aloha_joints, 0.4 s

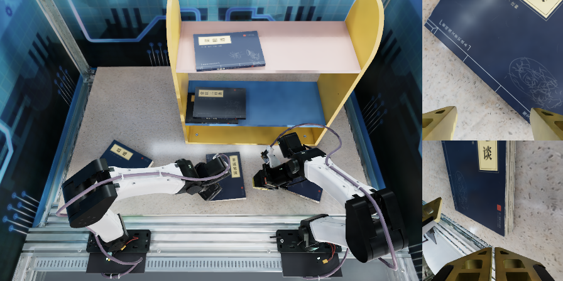R joints 17 71 35 -42 -40 19, 166 -141 70, -5 66 -75, 2 -75 -66, 0. L joints -64 93 54 -33 -16 -15, 187 25 52, 38 -14 -91, -70 -70 -18, 59. Camera -167 -3 945, 50 1 -86, 0 -100 -1
[-1.119, 1.618, 0.947, -0.580, -0.281, -0.265, 0.63, 0.296, 1.248, 0.606, -0.732, -0.698, 0.332, 0.00]

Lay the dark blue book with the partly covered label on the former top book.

[-1.212, 1.466, 0.770, -0.351, -0.399, -0.672, 0.54, 0.312, 1.289, 0.577, -0.640, -0.698, 0.352, 0.01]
